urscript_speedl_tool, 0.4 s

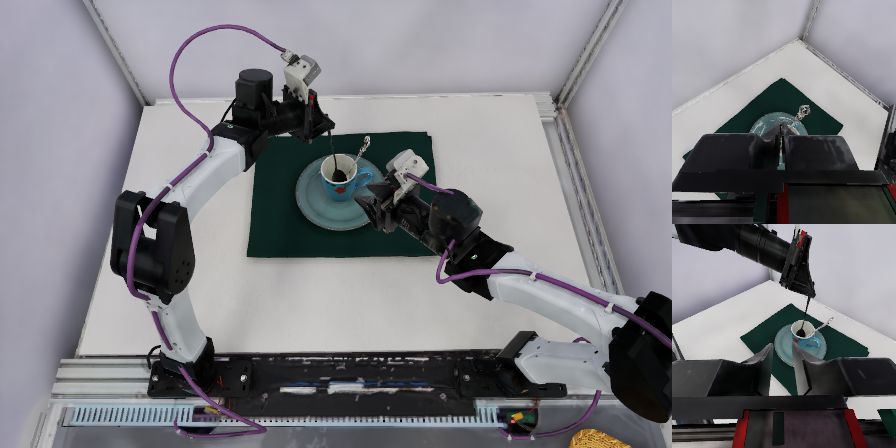R 33 703 454, -71 7 70, 70 0 71, 31. L -38 722 640, 76 33 55, 63 -22 -74, 3. Camera 957, -3 87 48, 100 3 0

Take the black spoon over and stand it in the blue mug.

speedl(in_tool([0.000, 0.000, 0.000, 0.00, 0.00, 0.00]), a=5) # right
rq_move(162) # right
speedl(in_tool([-0.001, 0.000, -0.001, 0.00, 0.00, 0.00]), a=5) # left
rq_move(255) # left
